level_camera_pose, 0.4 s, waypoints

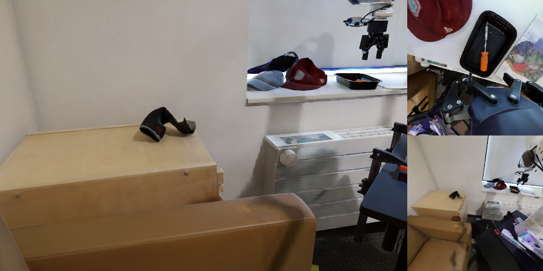R 733 169 1365, 0 100 -1, 89 1 45, 90. Camera 341, 0 35 94, 100 1 0
R683542591500600499589501545090

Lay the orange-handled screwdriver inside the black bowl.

R683543591500600499589501545090
